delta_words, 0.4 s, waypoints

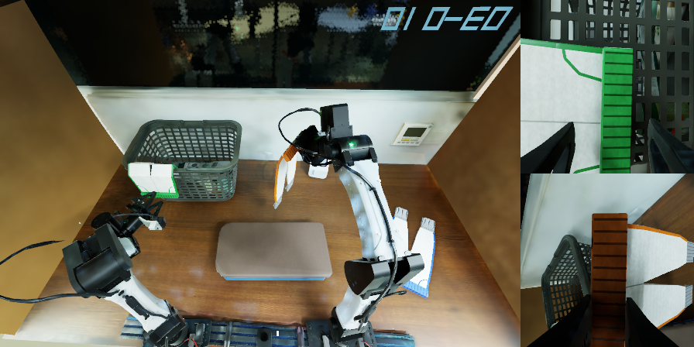R 113 474 515, -36 60 71, 55 75 -36, 27. L -406 695 467, 46 4 89, 1 100 -5, 57. Camera 862, -1 76 65, 100 2 0

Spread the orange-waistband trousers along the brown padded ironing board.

R left 47 up 3 near 40 ccw 7 tipright 1 close 27 L left 12 up 1 near 25 ccw 1 open 1
